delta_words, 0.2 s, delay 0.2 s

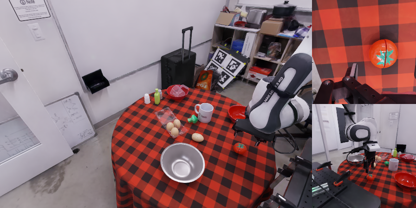R 401 649 496, 1 100 1, -79 0 61, 87. Camera 741, -3 63 78, 100 5 0

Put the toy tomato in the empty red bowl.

R left 2 down 1 away 3 cw 1 tipleft 1
